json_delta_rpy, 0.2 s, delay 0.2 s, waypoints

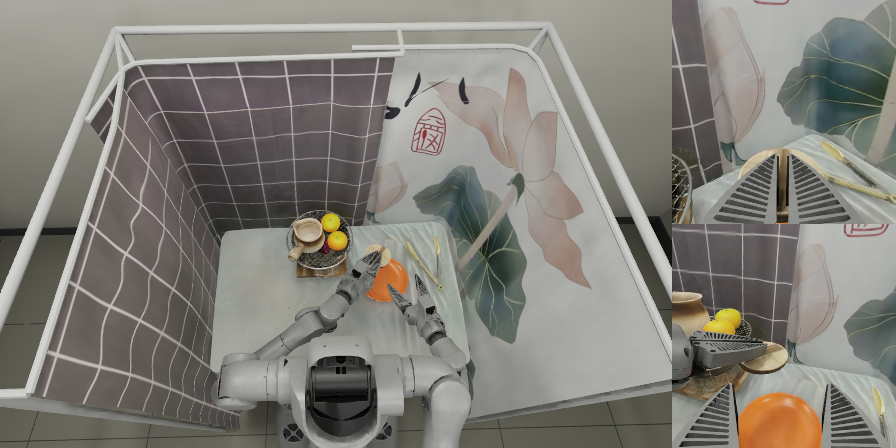R 353 -235 248, 89 26 -39, 28 -96 1, 94. L 468 -158 224, 76 -55 -35, -58 -81 0, 9. Camera -129 17 1517, 49 -2 -87, -3 -100 0

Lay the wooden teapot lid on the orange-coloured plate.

{"right": {"position": {"x": -9.5, "y": -9.4, "z": -0.7}, "rotation": {"roll": 0.1, "pitch": -0.5, "yaw": -1.4}}, "left": {"position": {"x": -4.1, "y": -7.8, "z": -34.9}, "rotation": {"roll": 0.2, "pitch": -0.1, "yaw": 0.7}, "grip": 0.00}}
